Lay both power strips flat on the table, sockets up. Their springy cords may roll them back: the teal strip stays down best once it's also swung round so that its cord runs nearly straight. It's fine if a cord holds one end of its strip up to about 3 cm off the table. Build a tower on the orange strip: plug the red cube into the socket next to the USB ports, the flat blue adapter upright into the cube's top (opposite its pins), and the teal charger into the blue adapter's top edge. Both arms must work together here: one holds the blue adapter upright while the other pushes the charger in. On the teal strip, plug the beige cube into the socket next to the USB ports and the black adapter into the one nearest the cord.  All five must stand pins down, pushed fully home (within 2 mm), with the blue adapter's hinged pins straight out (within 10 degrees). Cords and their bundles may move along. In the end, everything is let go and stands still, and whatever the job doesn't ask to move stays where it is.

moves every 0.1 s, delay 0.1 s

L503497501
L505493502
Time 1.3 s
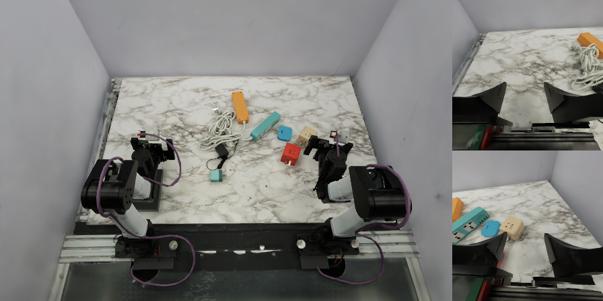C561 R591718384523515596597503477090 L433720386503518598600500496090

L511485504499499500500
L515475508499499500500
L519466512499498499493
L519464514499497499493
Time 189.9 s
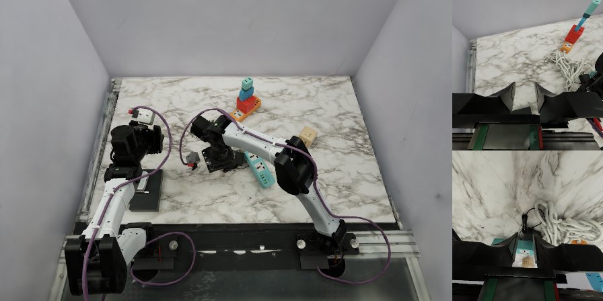C561 R498728365494600501465497594036 L437694378522535591597500477045

R507499492499496494500
R507500492499496494500
R507500493499497495500
R505500494499498496500
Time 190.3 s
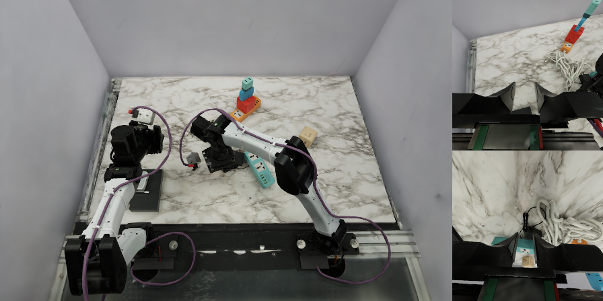C561 R500727364497600500463499593036 L437694378522535591597500477045

R503500496499499498500
R502500499
hold
hold
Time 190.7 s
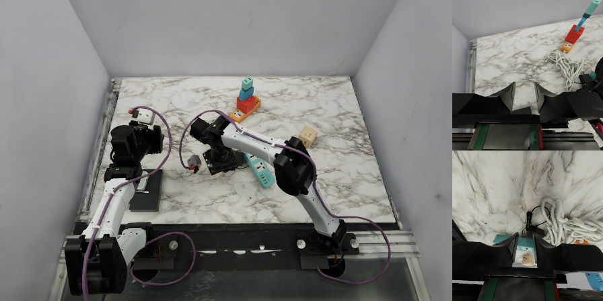C561 R501727363500600499462501592036 L437694378522535591597500477045

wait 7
R499505501500501500500
R499509503500503500500
R499516504500505500500
R498519504501506500500
R498517504501506501500
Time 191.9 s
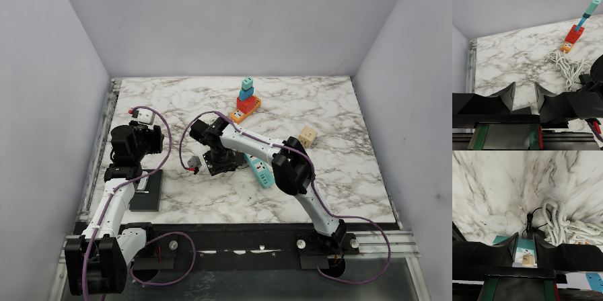C561 R500730363501600498462502593036 L437694378522535591597500477045

R500517503501505501500
R502517501500504500500
R503517500500504500500
R503516500500504500500
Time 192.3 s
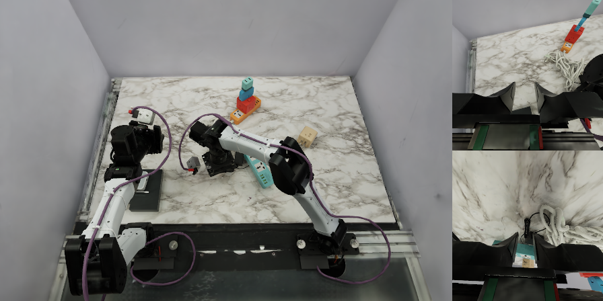C561 R499733363500600499464501593036 L437694378522535591597500477045

R504514500500504500500
R504513500500504500500
R503514500500503499500
R504513500500503499500
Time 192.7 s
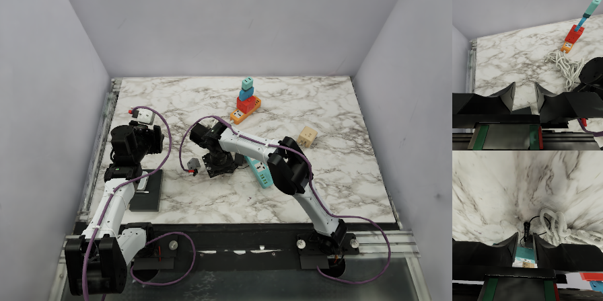C561 R499736363499600500464500593036 L437694378522535591597500477045

R504511500499503499500
R505508500499503499500
R504506500499503499500
R504505500500503500500
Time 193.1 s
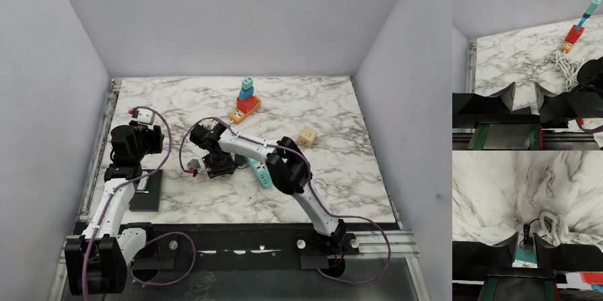C561 R499737363500600499464501593036 L437694378522535591597500477045

R504505500500503500464
R504504500500503500464
R503501501500503500477
R503500501500502500489
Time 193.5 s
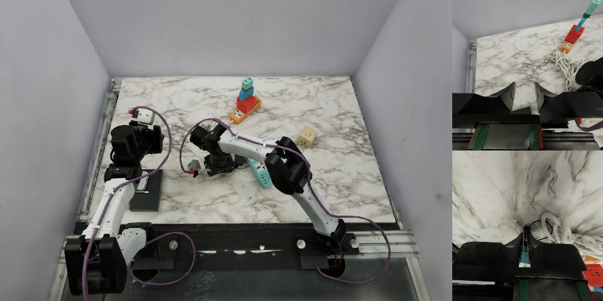C561 R500739363500600499465501594012 L437694378522535591597500477045

R503500501500502500489
R503500501500501500489
R503500501
R503500501
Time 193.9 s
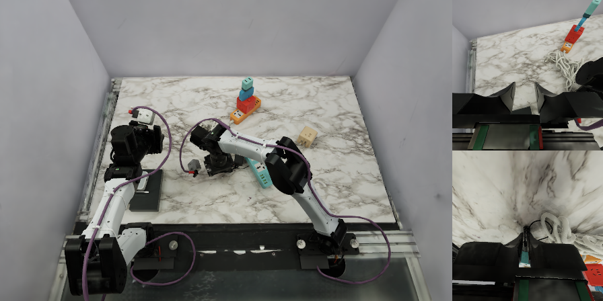C561 R500739363500600500466500594012 L437694378522535591597500477045

R502500501
hold
hold
hold
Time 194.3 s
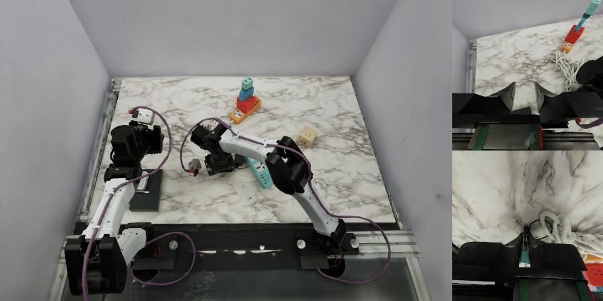C561 R500739364500600500467500595012 L437694378522535591597500477045

hold
R497500496
R494499494500501500490
R487499489500503500490
R481499483500504500490
R474498480500505500490
R469498478500506500490
R466498476499507500490
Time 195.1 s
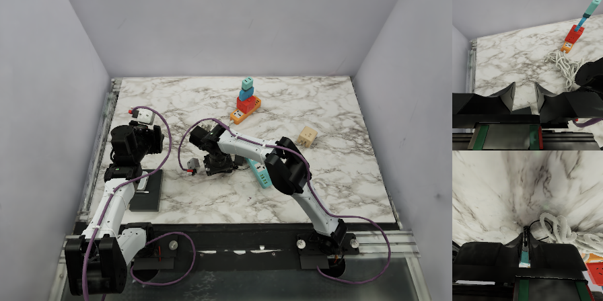C561 R497739362500600500473500596012 L437694378522535591597500477045

R468498475499508501490
R470498476499513501490
R471497477499516501490
R476497481498513501490
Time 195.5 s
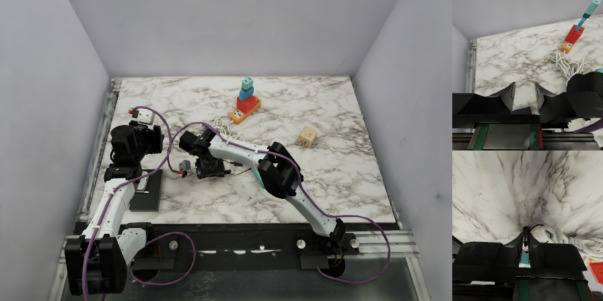C561 R490739358501600501484499599012 L437694378522535591597500477045

R480497483498515501490
R485497484498517501490
R487497486498520501490
R489498487498521502490
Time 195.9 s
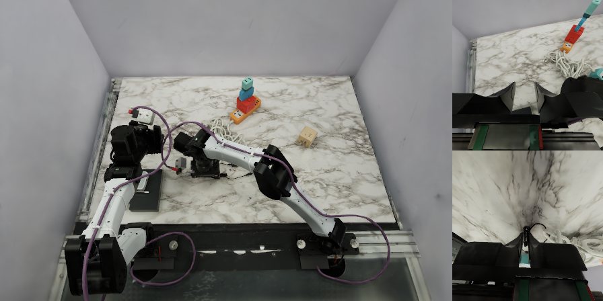C561 R488739356501600501501499600012 L437694378522535591597500477045

R491498488498522502490
R493498488498523502490
R494498488499524502490
R496498490499525502490
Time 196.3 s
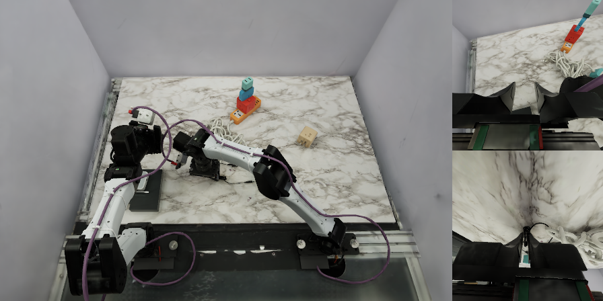C561 R487739355501600501522499598012 L437694378522535591597500477045

R498498491499525502490
R501498491498526501490
R503498492498526501490
R503498493498527501490
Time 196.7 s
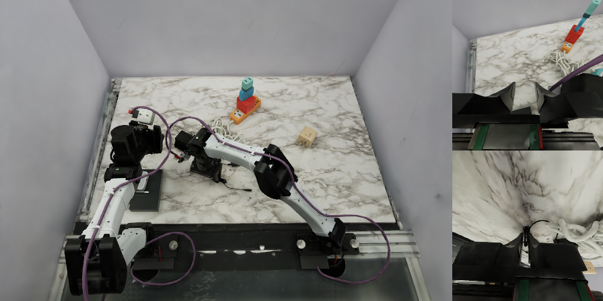C561 R489739354501600501544499590012 L437694378522535591597500477045

R504499493499527501490
R503499494499527501490
R501499494500523502490
R499499495500519502490
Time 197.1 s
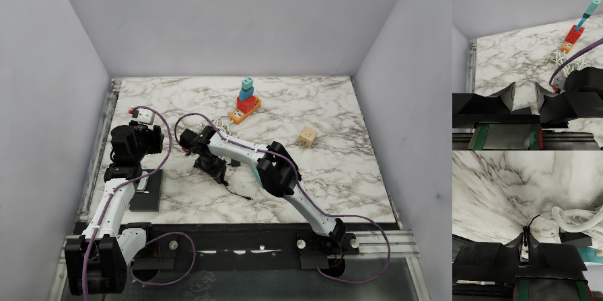C561 R492739353502600499564499576012 L437694378522535591597500477045

R498499496500513502490
R496499497500508502490
R495499497500504501490
R495498497
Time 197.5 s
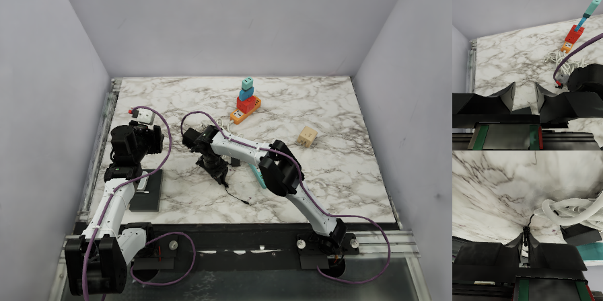C561 R492739352501600499572500570012 L437694378522535591597500477045

R495498497
R495498497
R495498498
R495498498
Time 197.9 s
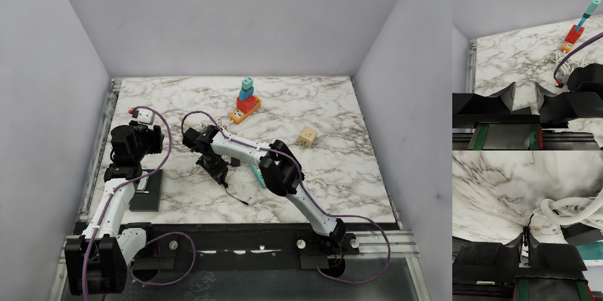C561 R492739352501600499573500568012 L437694378522535591597500477045

R496498498
R496498498
R496498499
R497499500
R497499501
R497499501
R498499501
hold
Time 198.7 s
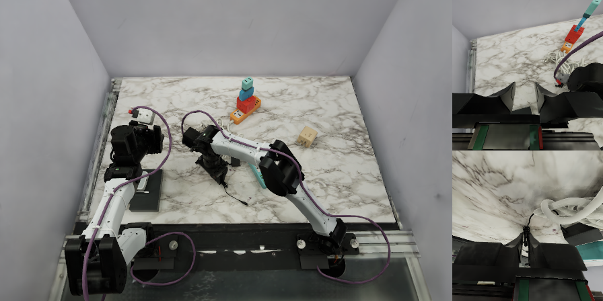C561 R491738352500600499573500568012 L437694378522535591597500477045

hold
hold
R500501500500500500520
R500500500500500500520
R500501500500500500518
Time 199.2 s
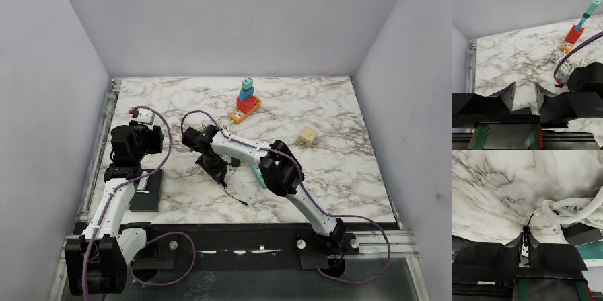C561 R491738352500600499573500568029 L437694378522535591597500477045

hold
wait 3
R501494500
R500487500
R501471501502500501505
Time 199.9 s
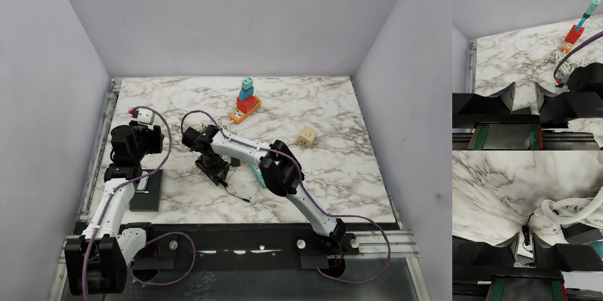C561 R491738353500600500573500568030 L437694378522535591597500477045

R502458501503501501505
R508447502508504503511
R511436503514507505508
R514432507521509508512
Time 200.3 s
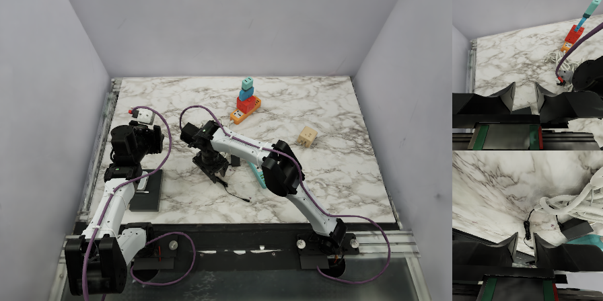C561 R490730353498600503574500567042 L437694378522535591597500477045

R515432510525511510507
R514446514527512511508
R511461518528513511500
R509473520528514511505
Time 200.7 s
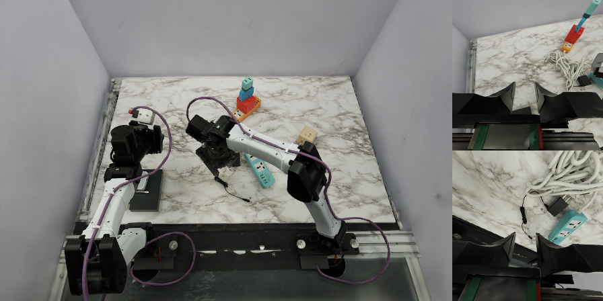C561 R495713354490597524580493560051 L437694378522535591597500477045

R508478521529514512500
R506479523530514514500
R505477524531515515500
R504477526532515516500
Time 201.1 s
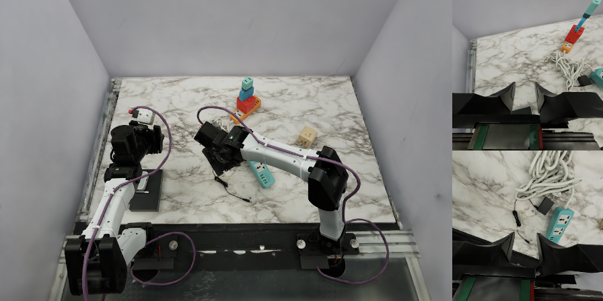C561 R499712356488589544586487550054 L437694378522535591597500477045

R503479527533515516500
R504482525532515516500
R504483525531515516500
R504483525530515517500
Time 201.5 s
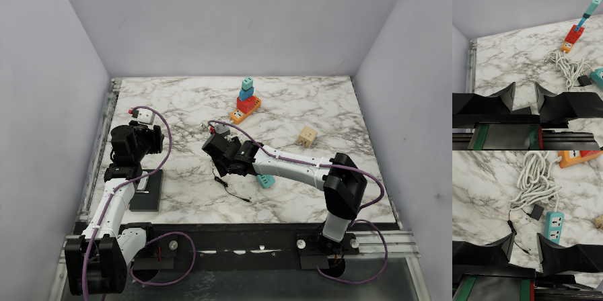C561 R502712359486575565591484538054 L437694378522535591597500477045

R504484524530514517500
R505485522528513516500
R504486520527513516500
R504486519525512515500
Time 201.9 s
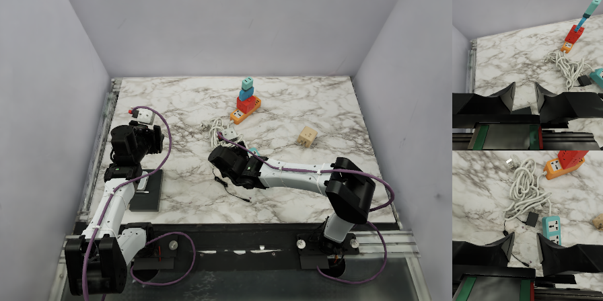C561 R504716362486559579595485527054 L437694378522535591597500477045

R504488518524512515500
R505490517522511514500
R506494515521510512500
R507500513519509510500
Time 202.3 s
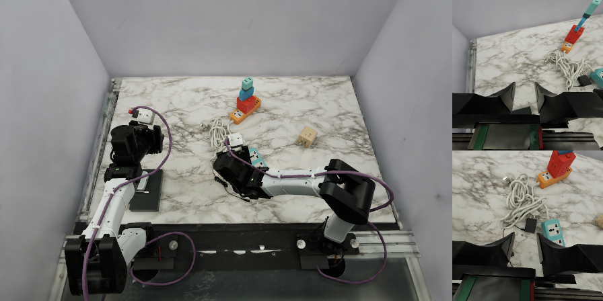C561 R505717365487544589598492518054 L437694378522535591597500477045

R508506511517509508500
R508507510516508507500
R507503509515508507500
R507498508513507506500
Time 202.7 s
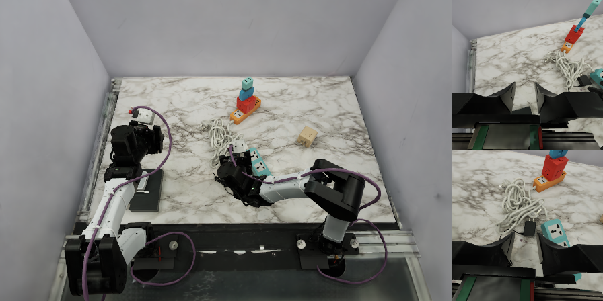C561 R506723367490534594599494513054 L437694378522535591597500477045

R507495507512507506500
R508495505511506505500
R509499504510506504500
R510501503508505503500
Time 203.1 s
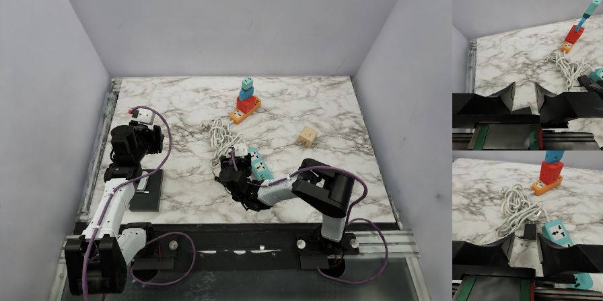C561 R505724368491526596599498510054 L437694378522535591597500477045

R510500503508505503500
R510499503508505503500
R510498502507505502500
R510497501505505501500
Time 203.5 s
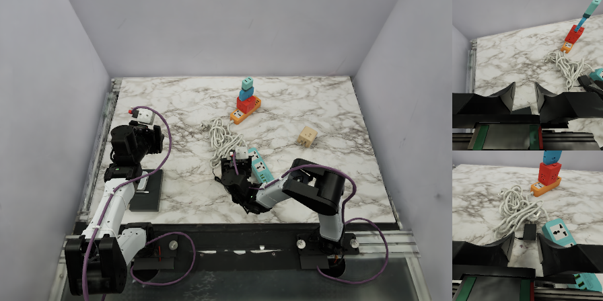C561 R506726369492521597600499508054 L437694378522535591597500477045

R510495500504504501500
R509494500503504501500
R509495499503503500500
R510496499502503500500
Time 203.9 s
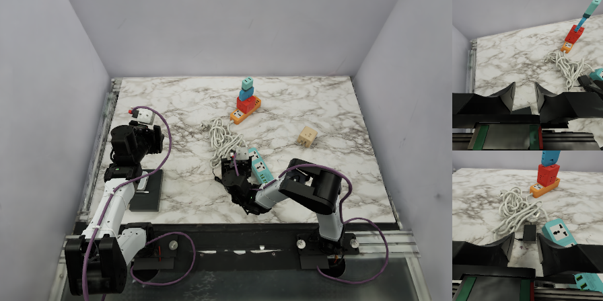C561 R506726370493520598600500507054 L437694378522535591597500477045

R508497499502502500500
R505497500
R502495500
R500496500
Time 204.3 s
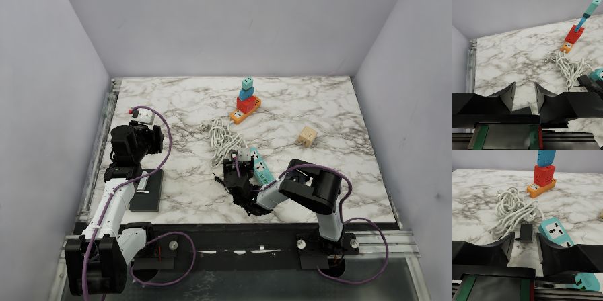C561 R508725369495518598600500505054 L437694378522535591597500477045

R500497500
R500498500
R499498500
R499498500
R499497500
R499497500
hold
